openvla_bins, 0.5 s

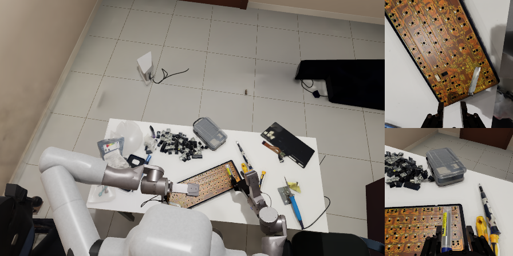R 200 213 1178, -32 -48 81, 93 -31 18, 40. L -104 280 1146, 9 36 93, -7 93 -36, 26. Camera 1215, 2 -46 -89

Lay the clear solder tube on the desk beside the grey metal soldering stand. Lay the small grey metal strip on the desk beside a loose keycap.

126 135 128 130 125 123 144 140 150 128 120 125 152 91
